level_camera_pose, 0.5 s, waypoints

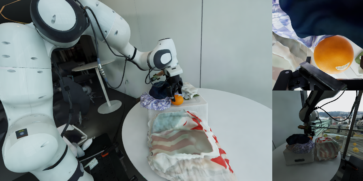R 186 358 609, 12 99 -2, 70 -7 71, 88. Camera 564, -8 39 92, 98 20 0
R546590402512599498570493571088

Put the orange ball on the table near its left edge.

R546594402513599499570491571088
